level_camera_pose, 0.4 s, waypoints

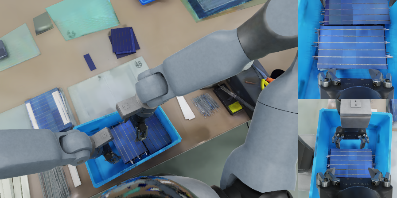R -68 792 208, -27 95 -16, -50 0 86, 81. L -139 922 168, 26 95 16, 50 0 -87, 80. Camera 944, 0 92 40, 100 0 0
R483698302473595484450500586081 L465731292526595516550500413080

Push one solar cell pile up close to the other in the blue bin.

R484698302473595484450500586080 L465729292526595516550501414080
